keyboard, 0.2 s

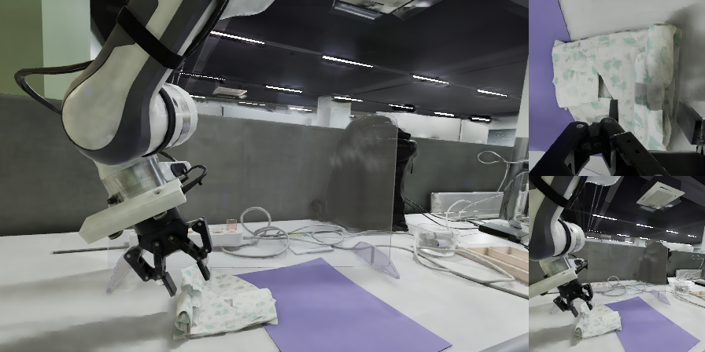R -116 238 433, 44 89 8, -89 45 -13, 59. Camera 291, 1 10 99, 100 -6 0

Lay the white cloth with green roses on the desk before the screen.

> a3 r33 z29
